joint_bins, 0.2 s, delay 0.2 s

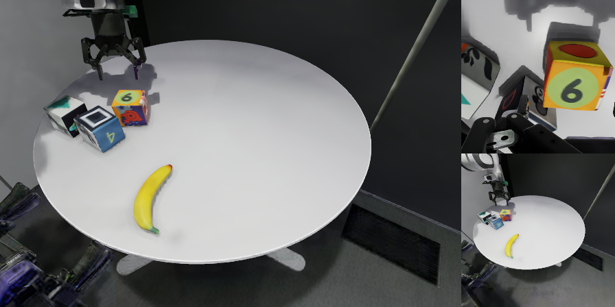R joints 33 54 -23 -82 16 118 149, 631 156 124, -22 -14 -97, 63 -78 -3, 84. Camera 239 -424 517, 59 34 -73, 52 -85 3

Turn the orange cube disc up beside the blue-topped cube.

128 137 123 144 133 115 130 254
